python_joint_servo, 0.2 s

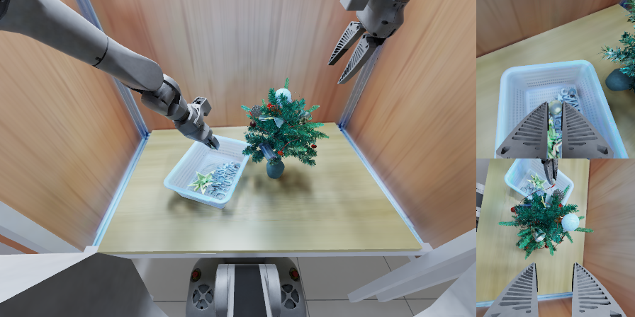R joints 85 -43 -152 -95 49 -13 61, 439 -253 473, 30 14 -94, 94 13 32, 67. L joints -49 29 154 -96 -131 14 5, 479 130 160, 40 -27 -88, -48 -88 6, 25. Base. Head 0 45. Camera -114 27 679, 71 0 -71, 0 -100 -1
right.servo_j([1.490, -0.749, -2.659, -1.666, 0.855, -0.227, 1.072])
right.gripper.move(0.067)
left.servo_j([-0.849, 0.513, 2.689, -1.679, -2.286, 0.241, 0.086])
left.gripper.move(0.025)
base.move(0.000, 0.000, 0.000)
head.move(-0.001, 0.781)

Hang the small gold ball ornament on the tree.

right.servo_j([1.521, -0.777, -2.680, -1.672, 0.838, -0.211, 1.089])
right.gripper.move(0.069)
left.servo_j([-0.926, 0.514, 2.695, -1.740, -2.244, 0.265, 0.081])
left.gripper.move(0.018)
head.move(-0.001, 0.780)
